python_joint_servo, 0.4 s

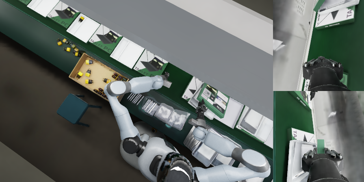R joints -123 -58 53 123 62 -21 59, 556 -128 181, 91 22 -36, 39 -13 91, 29. L joints 128 40 -75 -99 -46 26 7, 633 215 128, 64 -19 -75, -77 -15 -62, 0. Camera 137 264 1368, 17 10 -98, 53 -85 0
right.servo_j([-2.148, -1.010, 0.917, 2.155, 1.082, -0.374, 1.037])
right.gripper.move(0.029)
left.servo_j([2.235, 0.694, -1.312, -1.730, -0.798, 0.453, 0.116])
left.gripper.move(0.000)

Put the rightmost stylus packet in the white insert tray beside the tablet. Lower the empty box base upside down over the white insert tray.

right.servo_j([-2.172, -1.077, 0.923, 2.146, 1.140, -0.383, 1.085])
right.gripper.move(0.000)
left.servo_j([2.321, 0.820, -1.304, -1.614, -0.983, 0.553, -0.016])
